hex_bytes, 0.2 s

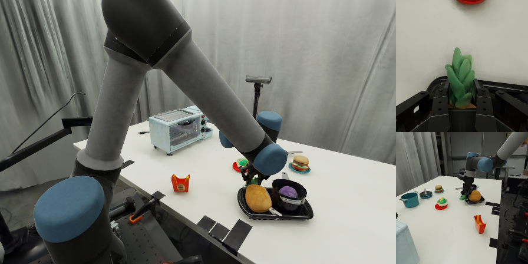R 219 453 590, -2 98 19, 100 1 7, 30. Camera 509, 0 36 93, 100 1 0

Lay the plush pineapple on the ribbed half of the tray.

7FB7FD80A8088007FB517
